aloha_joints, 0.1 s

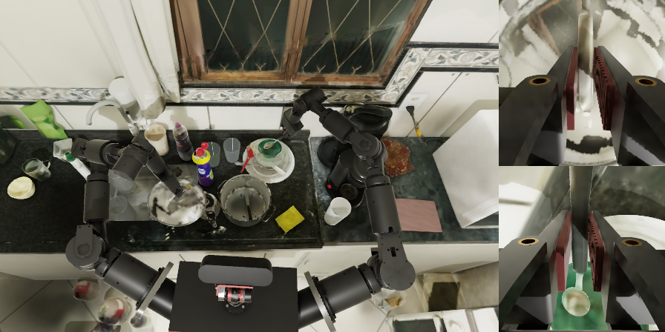R joints 16 71 -26 -37 117 64 94, 696 -177 268, 32 2 -95, -76 -58 -27, 12. L joints -6 53 -51 -114 -111 118 -69, 297 251 415, 6 -6 -100, -66 -75 0, 12. Camera -131 -18 1432, 48 1 -88, 5 -100 2
[-0.108, 0.922, -0.883, -1.998, -1.944, 2.058, -1.208, 0.14, 0.271, 1.242, -0.449, -0.642, 2.039, 1.122, 1.648, 0.14]

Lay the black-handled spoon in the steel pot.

[-0.108, 0.922, -0.883, -1.998, -1.944, 2.058, -1.208, 0.00, 0.268, 1.208, -0.413, -0.612, 2.084, 1.152, 1.594, 0.00]
